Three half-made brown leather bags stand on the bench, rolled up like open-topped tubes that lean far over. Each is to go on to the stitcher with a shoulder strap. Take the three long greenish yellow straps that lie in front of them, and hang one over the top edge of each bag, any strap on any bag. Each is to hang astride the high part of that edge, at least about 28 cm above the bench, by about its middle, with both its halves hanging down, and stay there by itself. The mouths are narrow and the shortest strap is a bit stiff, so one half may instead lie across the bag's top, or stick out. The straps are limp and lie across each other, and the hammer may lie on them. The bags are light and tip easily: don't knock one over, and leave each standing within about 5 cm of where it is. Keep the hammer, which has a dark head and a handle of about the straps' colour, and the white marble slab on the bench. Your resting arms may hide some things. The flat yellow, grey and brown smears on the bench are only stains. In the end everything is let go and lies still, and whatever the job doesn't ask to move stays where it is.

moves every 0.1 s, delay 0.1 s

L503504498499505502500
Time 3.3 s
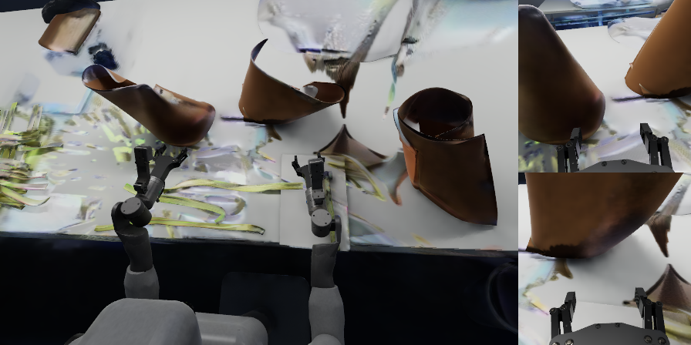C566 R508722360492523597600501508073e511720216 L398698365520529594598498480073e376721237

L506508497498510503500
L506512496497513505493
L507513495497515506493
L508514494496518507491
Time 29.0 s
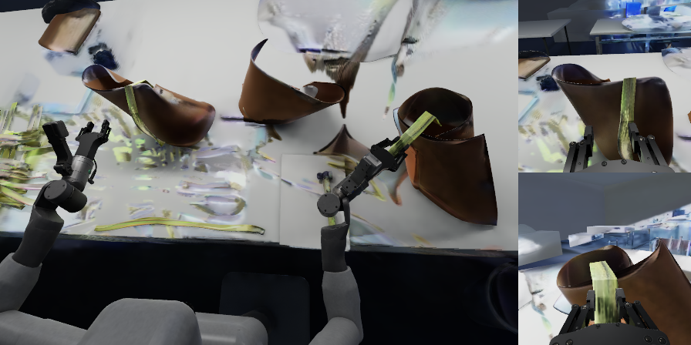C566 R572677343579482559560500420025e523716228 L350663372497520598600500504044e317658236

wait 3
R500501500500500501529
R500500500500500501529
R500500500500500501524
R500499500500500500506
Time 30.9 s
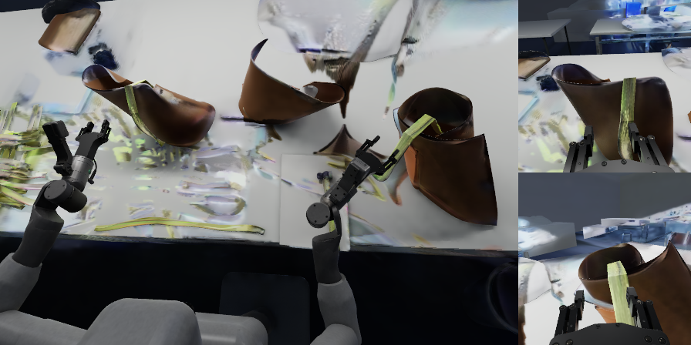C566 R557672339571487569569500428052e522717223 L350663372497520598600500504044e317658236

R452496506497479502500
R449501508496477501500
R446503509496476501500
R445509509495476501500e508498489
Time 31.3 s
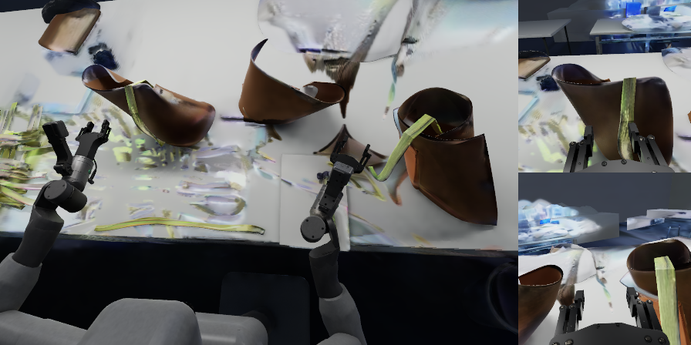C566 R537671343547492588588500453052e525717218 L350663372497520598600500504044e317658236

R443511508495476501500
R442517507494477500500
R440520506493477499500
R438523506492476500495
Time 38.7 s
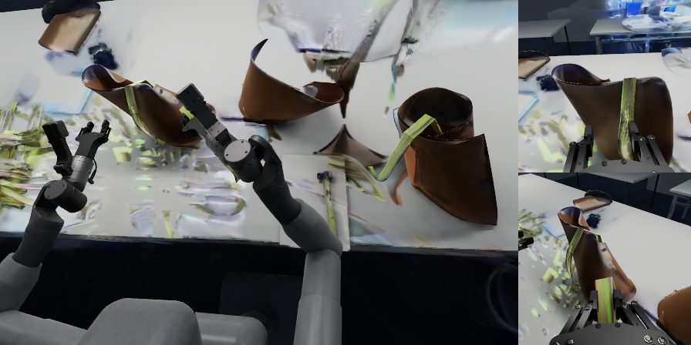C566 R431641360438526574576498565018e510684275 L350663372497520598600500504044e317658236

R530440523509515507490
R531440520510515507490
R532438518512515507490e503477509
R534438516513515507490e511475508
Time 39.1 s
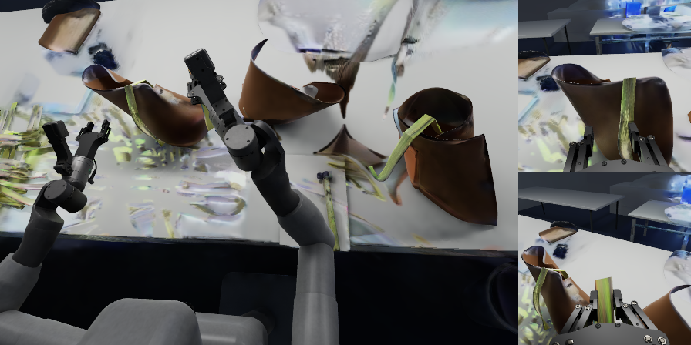C566 R444619370454511588589498546018e507677279 L350663372497520598600500504044e317658236

R537440515514516505490
R536445515513516505490
R537449517512516505490
R537458522511516504490e510474505
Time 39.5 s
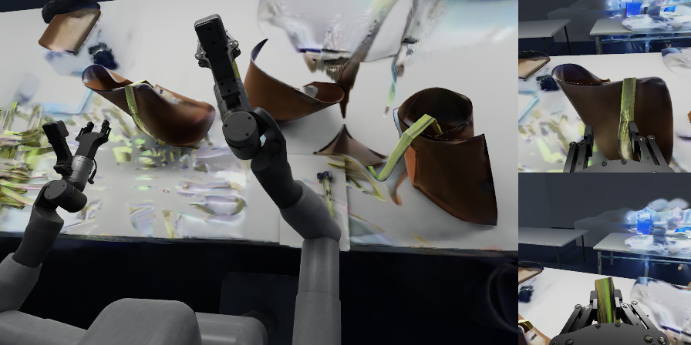C566 R460597378477492597597498523018e509668282 L350663372497520598600500504044e317658236

R538464525509515503490e511472504
R538475527506515501490
R534479525505513501490
R527488525503511500490
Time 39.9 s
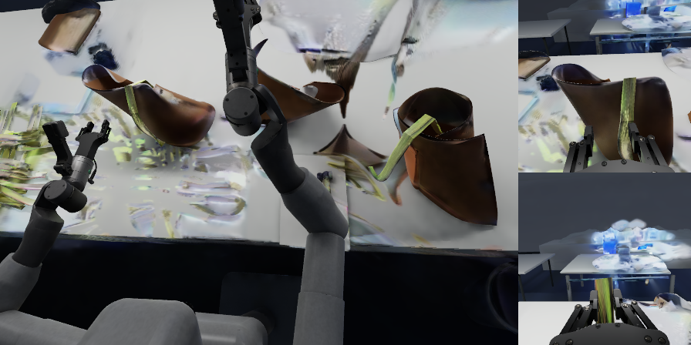C566 R476585388499481598600500501018e512659283 L350663372497520598600500504044e317658236

R525493524502509500490
R512496514501505501490
R502496504
R495495498
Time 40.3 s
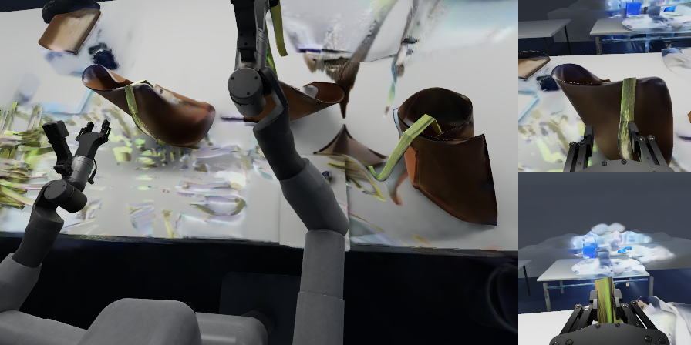C566 R485584396510479597599500490018e511654284 L350663372497520598600500504044e317658236

R497496498
R498496498
R498496498
R498497498
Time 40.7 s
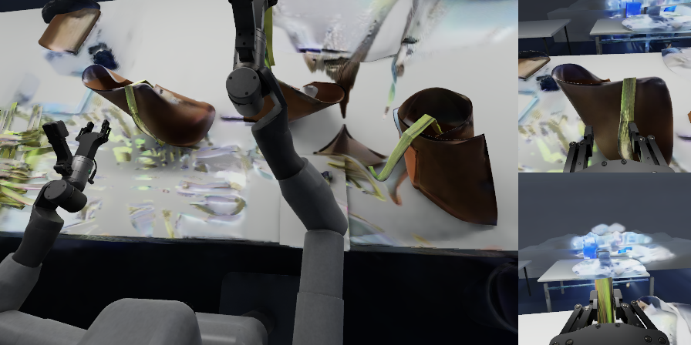C566 R484584396510479597599500490018e510654284 L350663372497520598600500504044e317658236

R498497498
R499498499
hold
hold
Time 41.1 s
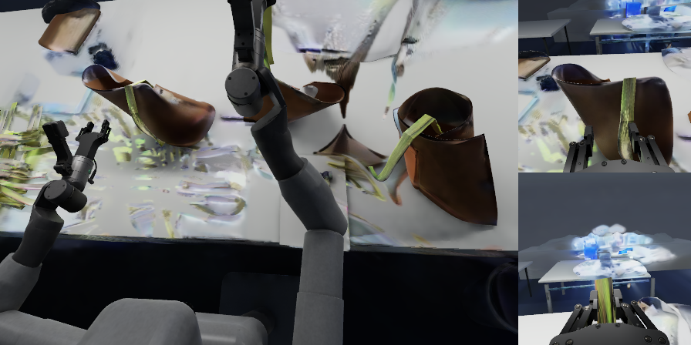C566 R484583396509479597600500490018e510654284 L350663372497520598600500504044e317658236

hold
hold
hold
hold
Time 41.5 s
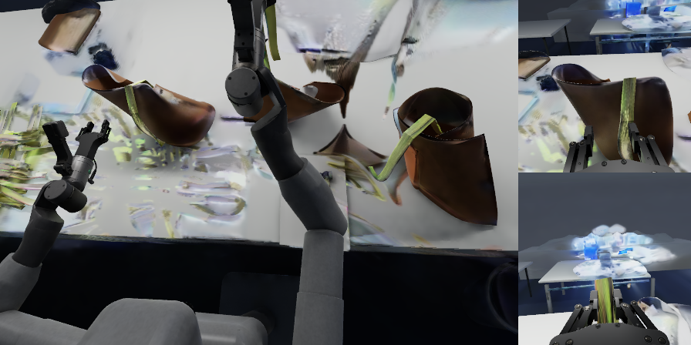C566 R484583396509479597600500490018e510654284 L350663372497520598600500504044e317658236

hold
hold
hold
hold
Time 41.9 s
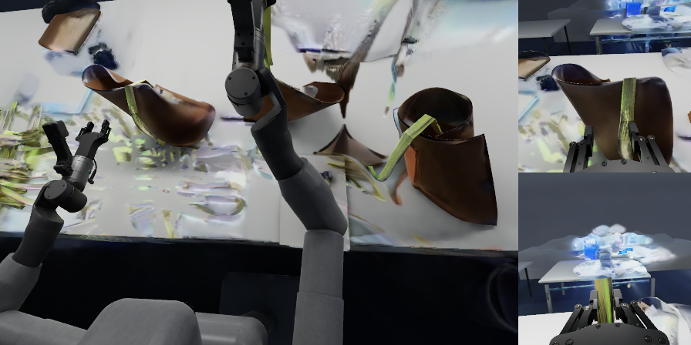C566 R484583396509479597600500490018e510654284 L350663372497520598600500504044e317658236

hold
hold
hold
hold
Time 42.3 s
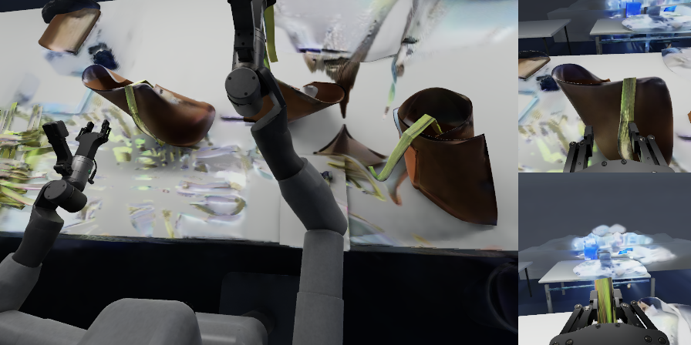C566 R484583396509479597600500490018e510654284 L350663372497520598600500504044e317658236

hold
hold
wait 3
R500514502499502500490
R500528504497504500490
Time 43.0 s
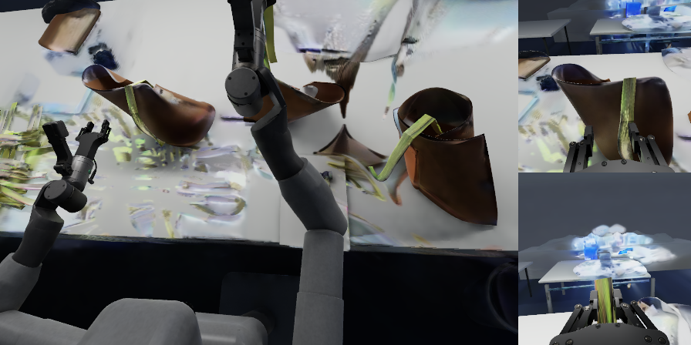C566 R484583395510478597599501490018e510655284 L350663372497520598600500504044e317658236

R498543507496505500490
R498546507496506500490
R498554507495507500490
R498559507495507500490
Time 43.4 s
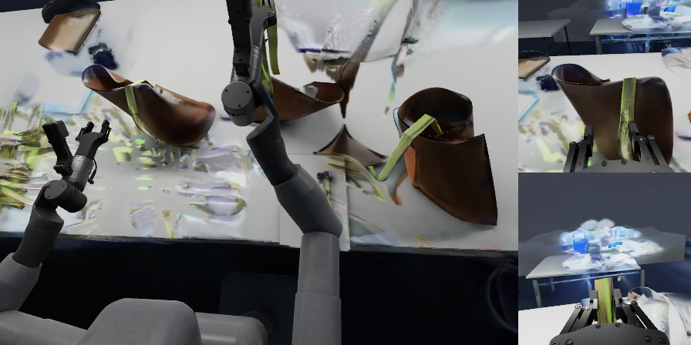C566 R485597397518483597598501481018e508662283 L350663372497520598600500504044e317658236

R497564507495506501490e497525494
R498565507494506501490e498523494
R499563506495506500490
R500562505495505500490
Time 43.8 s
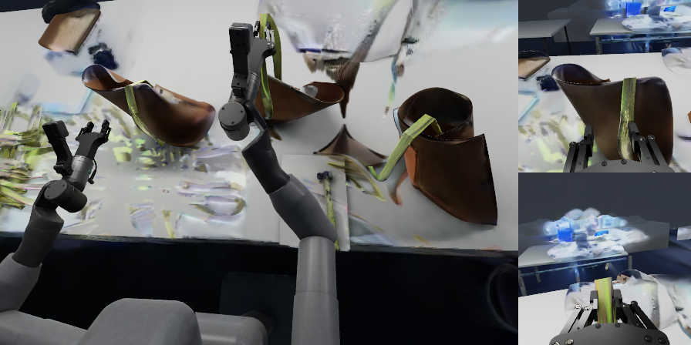C566 R484620399528489595596501472018e506671281 L350663372497520598600500504044e317658236

R499563504495503500490
R500561503496503500490
R500560502496503500490
R500558502496502500490e503515492
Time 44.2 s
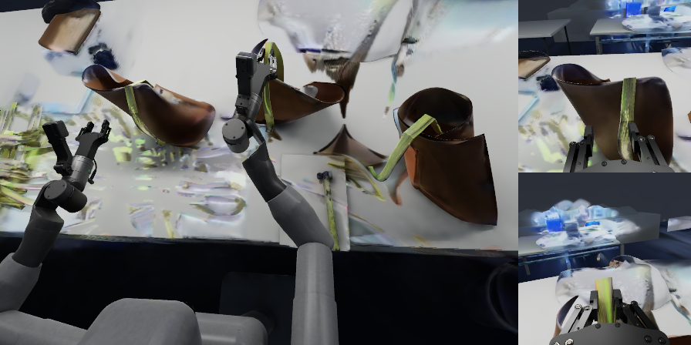C566 R484643401533493594594501467018e505680278 L350663372497520598600500504044e317658236

R500552501496502500490e504512493
R503547501496502499490
R502540501497501500490
R501535501
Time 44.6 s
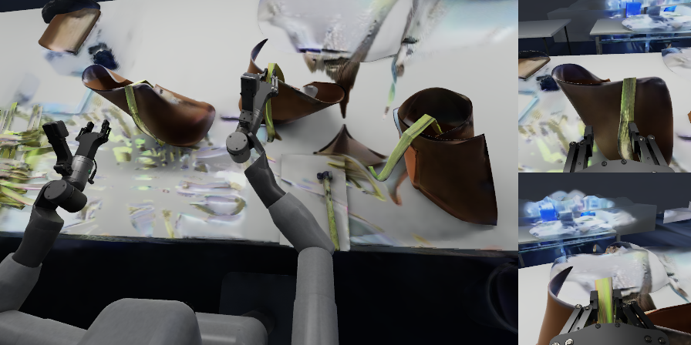C566 R484661401535497594594501465018e505685275 L350663372497520598600500504044e317658236

R500527500498500500490
R499523500
R499514500e503499500
R500508500e503497502
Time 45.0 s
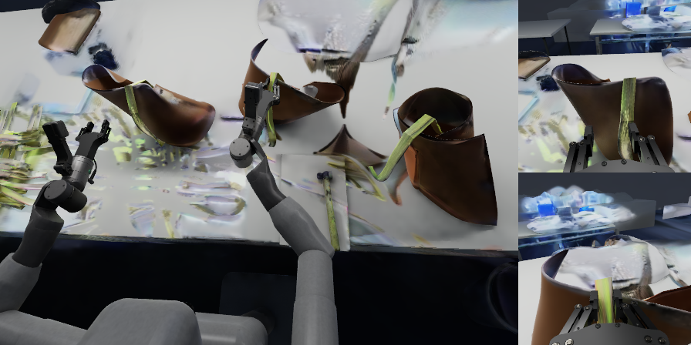C566 R484670401535499594594501465018e505688273 L350663372497520598600500504044e317658236

R502501501
R502500501
hold
hold
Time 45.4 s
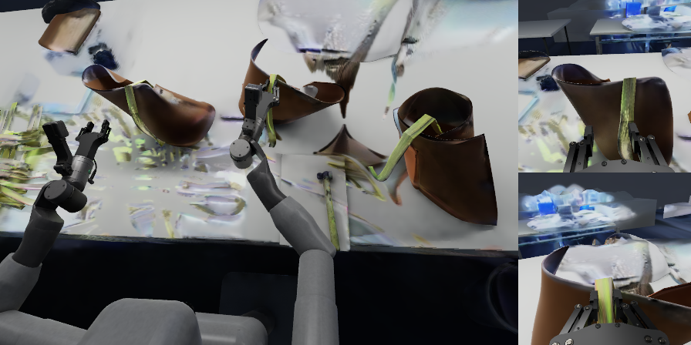C566 R484671401535499594594501465018e506687274 L350663372497520598600500504044e317658236

hold
hold
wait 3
R500501500499501500515
R500501500499501500515
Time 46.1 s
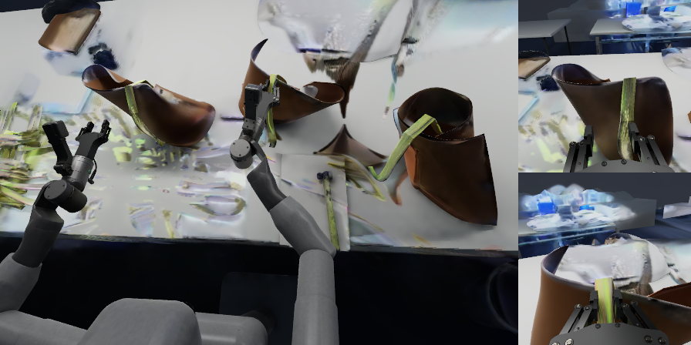C566 R485672401535500594594500465019e506687274 L350663372497520598600500504044e317658236

R499500500500500500513
hold
hold
hold
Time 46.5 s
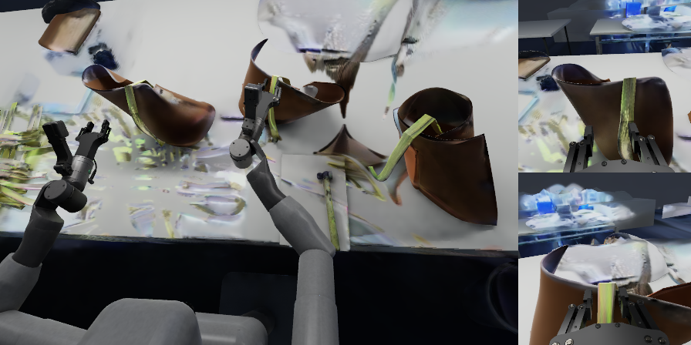C566 R484671401536500593593500464032e505687274 L350663372497520598600500504044e317658236

hold
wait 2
R497498490
R494495480
R492493469498498501505
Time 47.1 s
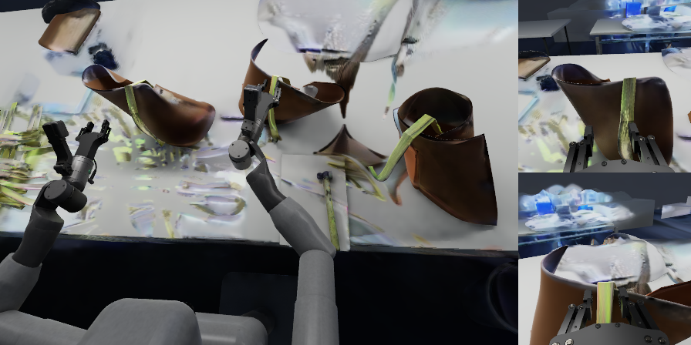C566 R484670399536500593593500464032e507688273 L350663372497520598600500504044e317658236

R494492463497496501505
R496489459498496501507
R497490457498496501505
R498491460497495501506
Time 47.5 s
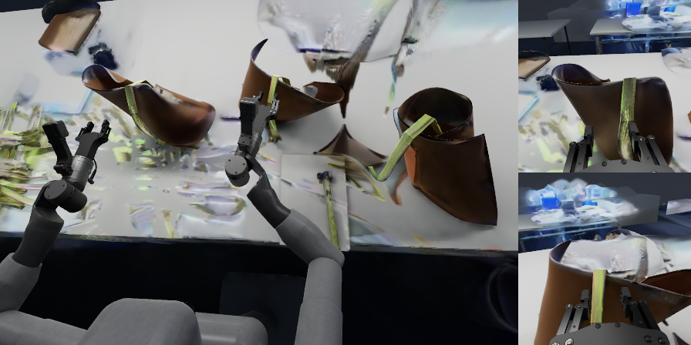C566 R481667384532503595595500468039e512694268 L350663372497520598600500504044e317658236

R502491464496495501500e503520480
R503494480498497501500e497515486
R500500493
R499502499
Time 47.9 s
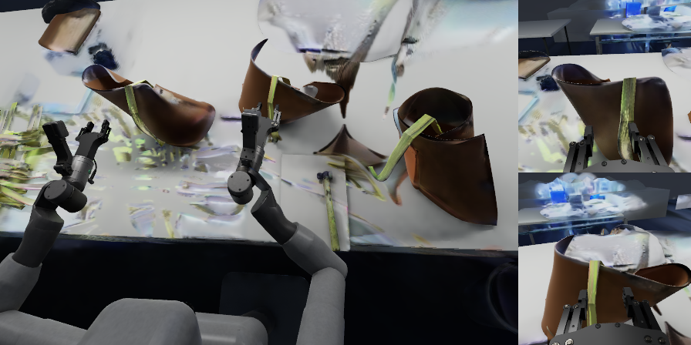C566 R482664373527507596596500473044e514700262 L350663372497520598600500504044e317658236

hold
hold
hold
hold
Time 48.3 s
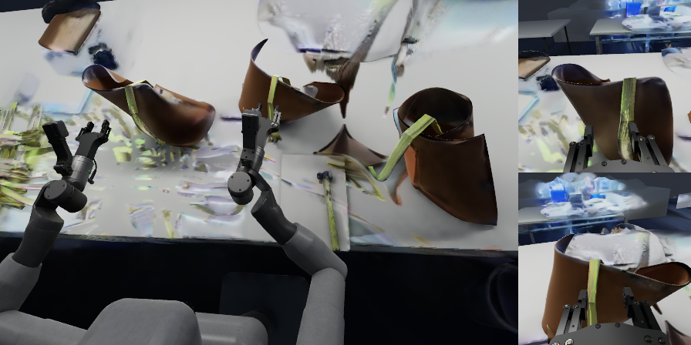C566 R482664373527507596596500473044e514700262 L350663372497520598600500504044e317658236

hold
hold
hold
hold
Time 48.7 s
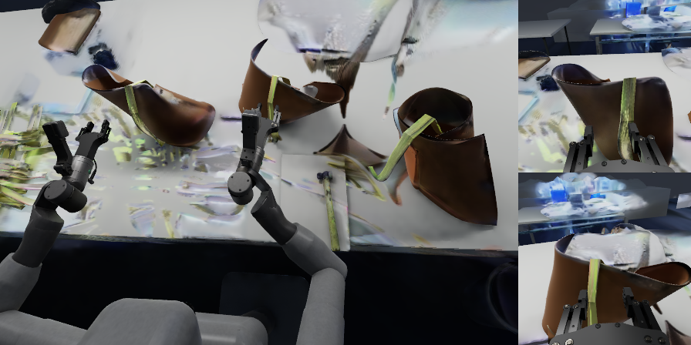C566 R481664373527507596596500473044e514700262 L350663372497520598600500504044e317658236

hold
hold
hold
hold
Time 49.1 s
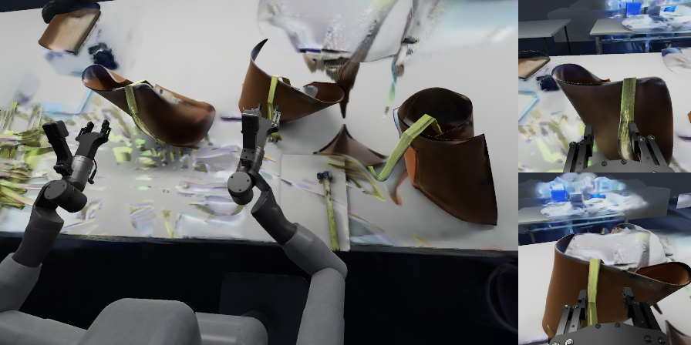C566 R481664373527507596596500473044e514700262 L350663372497520598600500504044e317658236

done
